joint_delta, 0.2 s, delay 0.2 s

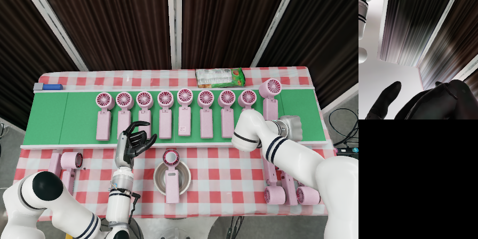R joints 80 -85 22 -60 64 83 -30, 501 -308 143, 71 30 -64, 19 -95 -23, 47, tips -31 94 117, -47 131 134, -42 84 79, -49 82 58, -69 84 49. L joints -70 -101 -1 -108 10 105 -56, 434 85 225, 60 -69 40, 80 50 -35, 46, tips 17 93 119, 37 130 140, 40 86 94, 46 86 65, 62 90 52. Camera 209 -6 889, 37 1 -93, 3 -100 0

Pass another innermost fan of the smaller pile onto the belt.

R493379445615408509488478t500500501i500500500m500500500 L500500500500500500500505i500500500l500500500
